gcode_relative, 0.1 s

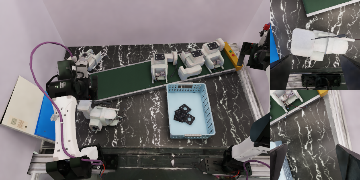R 399 -395 262, 68 -16 -72, -23 -97 0, 89. L 233 339 240, 55 -1 -83, 1 -100 1, 84. Camera -182 65 968, 52 7 -85, 5 -100 -5

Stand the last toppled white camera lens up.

T1 G91 G1 X0.0 Y0.0 Z0.0 A0.0 B0.0 C0.0 S89.5
T2 G91 G1 X0.3 Y8.2 Z-4.9 A0.0 B1.1 C-0.4 S83.1
